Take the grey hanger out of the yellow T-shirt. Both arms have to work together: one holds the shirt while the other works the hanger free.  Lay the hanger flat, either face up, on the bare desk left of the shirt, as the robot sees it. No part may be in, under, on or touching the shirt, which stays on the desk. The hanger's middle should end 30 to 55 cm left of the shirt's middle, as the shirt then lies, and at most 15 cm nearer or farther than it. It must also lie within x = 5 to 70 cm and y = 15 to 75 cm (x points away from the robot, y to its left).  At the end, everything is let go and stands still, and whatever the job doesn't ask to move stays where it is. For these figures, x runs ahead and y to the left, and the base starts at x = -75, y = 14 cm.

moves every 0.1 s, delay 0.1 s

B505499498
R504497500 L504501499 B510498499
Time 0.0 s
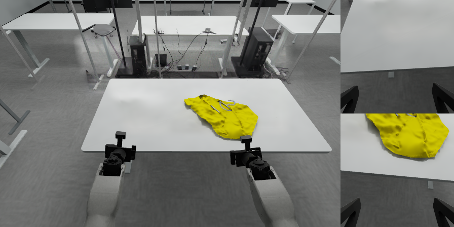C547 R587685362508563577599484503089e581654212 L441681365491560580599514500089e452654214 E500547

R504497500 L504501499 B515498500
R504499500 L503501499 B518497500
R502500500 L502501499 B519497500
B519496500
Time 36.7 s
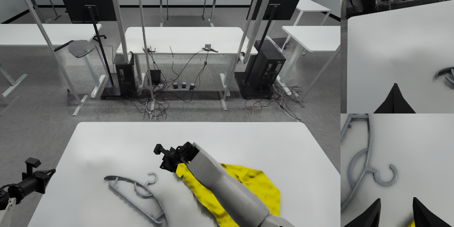C547 R489700350444581516530502595039e580646252 L371680333520558579597500475000e401632190 E500547

R496501498
R498501499
hold
hold
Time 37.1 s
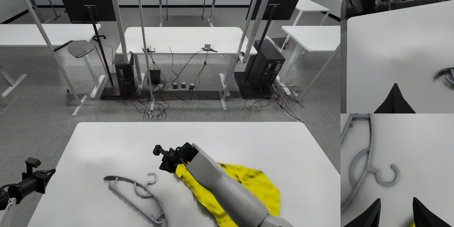C547 R488700350443581516530502595039e580646252 L371680333520558579597500475000e401632191 E500547

hold
hold
hold
hold
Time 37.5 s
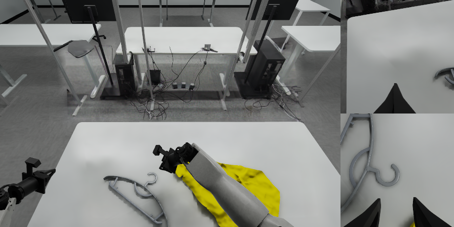C547 R488700350443581516530502595039e580646252 L371680333520558579597500475000e401632191 E500547

hold
hold
hold
hold
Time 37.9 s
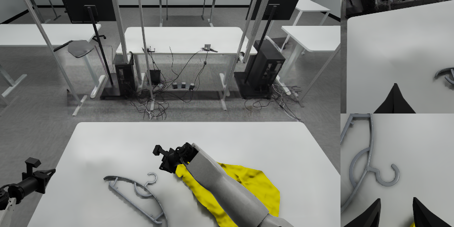C547 R488700350443581516530502595039e580646252 L371680333520558579597500475000e401632191 E500547

hold
hold
hold
hold
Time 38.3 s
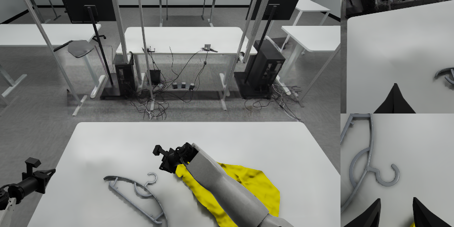C547 R488700350443581516530502595039e580646252 L371680333520558579597500475000e401632191 E500547

done
